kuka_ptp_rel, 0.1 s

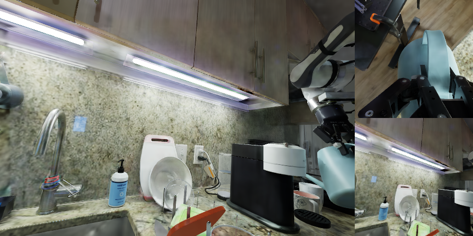R joints 43 32 -89 -115 34 85 3, 390 -218 299, -23 39 -89, 90 44 -3, 28. Camera 492 490 292, 67 -73 14, -74 -66 9

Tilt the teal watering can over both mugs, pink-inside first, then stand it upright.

PTP_REL {A1 -2.72, A2 0.32, A3 2.16, A4 1.36, A5 0.21, A6 -1.40, A7 -0.20}
GRIP(0.8)
